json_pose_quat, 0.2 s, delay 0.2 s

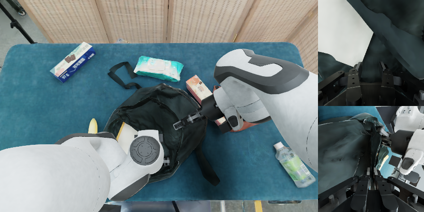R 370 -58 169, -29 72 -63, -47 46 75, 6. L 247 31 37, 1 0 -100, 12 -99 0, 36. Camera 165 -9 841, 37 4 -93, 9 -100 0
{"right": {"position": [0.370, -0.058, 0.169], "rotation": [0.026, 0.288, -0.855, -0.431], "gripper": 0.006}, "left": {"position": [0.247, 0.031, 0.037], "rotation": [0.001, 0.998, 0.062, 0.004], "gripper": 0.036}}

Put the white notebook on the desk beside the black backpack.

{"right": {"gripper": 0.000}, "left": {"position": [0.243, 0.029, 0.052], "rotation": [-0.002, 0.997, 0.074, -0.001]}}
